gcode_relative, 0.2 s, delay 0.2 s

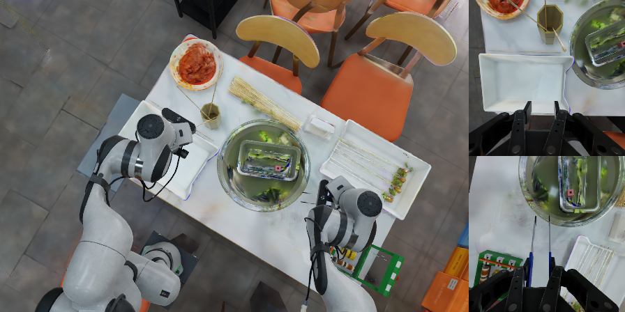R 541 -154 203, 1 3 -100, 94 35 2, 41. L 400 431 279, -1 0 -100, 0 -100 0, 45. Camera 352 144 1475, 12 8 -99, 52 -85 0

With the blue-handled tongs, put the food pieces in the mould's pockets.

T1 G91 G1 X21.0 Y34.0 Z-17.8 A1.0 B0.4 C1.9 S40.0
